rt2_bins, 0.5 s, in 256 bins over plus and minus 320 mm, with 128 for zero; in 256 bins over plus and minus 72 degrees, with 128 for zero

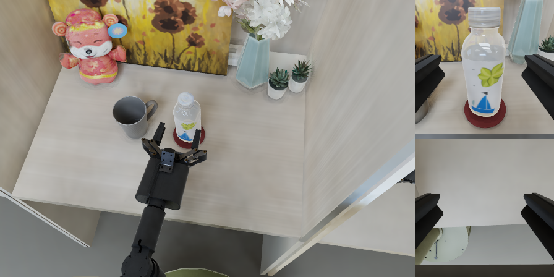R 400 -429 125, 0 0 -100, -4 -100 0, 78. L 482 85 137, 99 -7 -15, -7 -100 -1, 76. Camera 71 -38 933, 44 6 -90, 14 -99 0

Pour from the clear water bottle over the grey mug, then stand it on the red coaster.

1 128 128 128 128 128 128 0 128 128 128 128 128 128 0
